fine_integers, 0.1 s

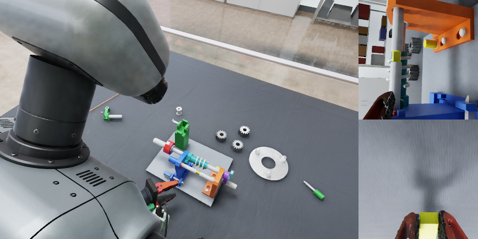R 234 -458 37, 5 28 -96, -99 15 -1, 11. L 213 -55 94, 80 -52 -30, -35 -1 -94, 51. Camera 4 -197 696, 57 33 -76, 50 -87 0
23372,-45763,3740,-18945,21995,2609,1105,21320,-5476,9416,-12532,18268,-15016,5111

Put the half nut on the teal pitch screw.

23758,-44528,6637,-20271,19404,2172,0,21325,-5470,9401,-12538,18275,-15009,5078
